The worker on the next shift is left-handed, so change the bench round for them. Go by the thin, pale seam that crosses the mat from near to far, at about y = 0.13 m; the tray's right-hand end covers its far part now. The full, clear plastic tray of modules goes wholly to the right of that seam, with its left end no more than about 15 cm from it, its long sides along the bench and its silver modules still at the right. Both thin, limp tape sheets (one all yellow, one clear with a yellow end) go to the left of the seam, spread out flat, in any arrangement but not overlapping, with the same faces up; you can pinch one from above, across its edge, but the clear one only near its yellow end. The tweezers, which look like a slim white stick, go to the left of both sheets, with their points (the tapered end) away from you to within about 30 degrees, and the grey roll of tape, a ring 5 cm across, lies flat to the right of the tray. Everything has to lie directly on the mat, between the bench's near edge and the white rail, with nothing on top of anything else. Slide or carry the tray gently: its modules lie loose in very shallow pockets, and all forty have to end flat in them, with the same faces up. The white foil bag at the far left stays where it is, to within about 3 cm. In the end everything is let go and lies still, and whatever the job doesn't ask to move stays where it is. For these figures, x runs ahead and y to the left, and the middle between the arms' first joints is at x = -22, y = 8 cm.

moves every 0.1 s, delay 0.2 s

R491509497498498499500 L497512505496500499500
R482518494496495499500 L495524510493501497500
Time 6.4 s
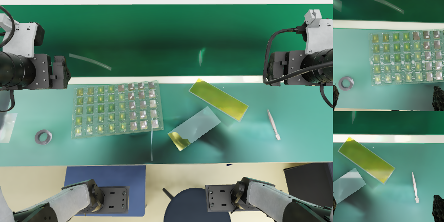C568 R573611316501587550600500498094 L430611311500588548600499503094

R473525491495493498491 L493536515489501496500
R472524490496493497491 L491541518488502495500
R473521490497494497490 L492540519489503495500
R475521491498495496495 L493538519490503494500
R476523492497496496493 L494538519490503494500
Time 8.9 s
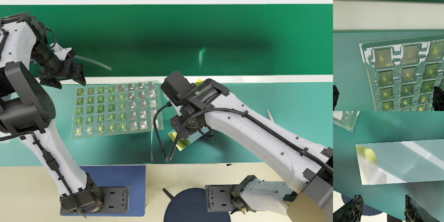C568 R518664296497599510586497551040 L415669337521597492598480505094

R490514492495499499495 L502502495497500499500
R491512492495499499495 L502503497
R491512491495498499500 L501503498
R491510492495498499500
R492509492496499500500
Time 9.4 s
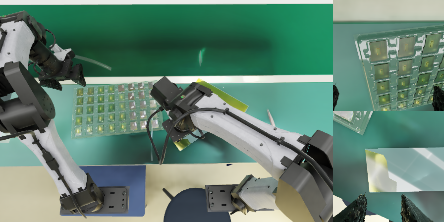C568 R514669295499600507584497554036 L416668335523597489597477506094

R492509493496499500500
R491508493496499500500
R493508493496499499500
R495506493496500499500
R497503494497501500500
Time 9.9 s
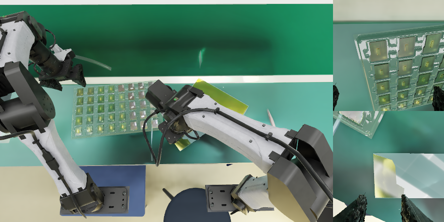C568 R511672294499600505583498556036 L416668335523597489597477506094

R498501495
R498501495
R498501495
R499501495
R499501496 L499500502
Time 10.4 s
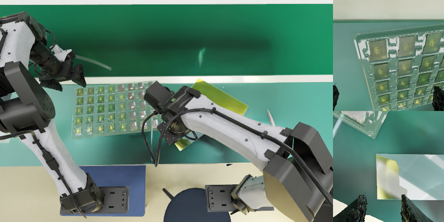C568 R511673294498600505583499556036 L416669334524596488597477506094

R500500497
R501500498 L499500502
R501499499 L498500501
R502499499 L498500501
R502499499 L499500501
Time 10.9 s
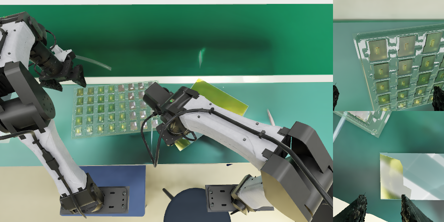C568 R510673293498600503583500555036 L416669335523597488597477506094

R502499499
R501499499
hold
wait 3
R501513497 L501504488
R501525494 L501508476
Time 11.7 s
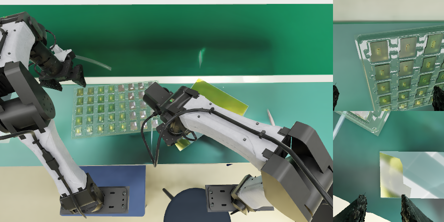C568 R511673293499600503583499555036 L416669335523597489597477506094

R501532493 L502510471
R500534495 L498504478506500501500
R496528501502500502500 L494498493509500502500
R495523505503500503500 L493496501508501502500
R495519505503500503500 L494496506507502502500
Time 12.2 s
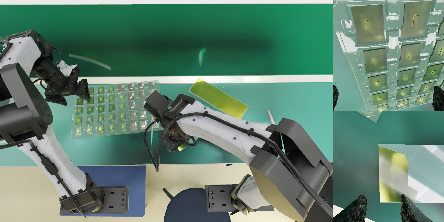C568 R512681289502600500583498556036 L419676322526595483597476509094

R496517504503500503500 L496497504506502502500
R497512503503500503500 L497497501505502501500
R498509502502500503500 L497496502505502501500
R498507501 L496494503505502501500
R499506501 L496494503505502501500
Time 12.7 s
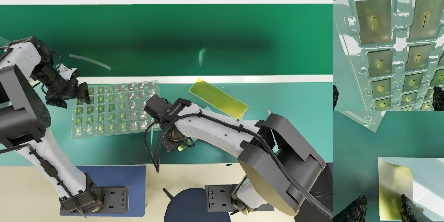C568 R511685290501600501583499556036 L419679322525596485597477509094

R499507500501500501494 L496495503505502501500
R500507500501500501494 L496495502504502501500
R500505501501500501491 L496495503504502501500
R499504501501500501493 L496496503504502501500
R499503499500500501490 L496497502504502500500
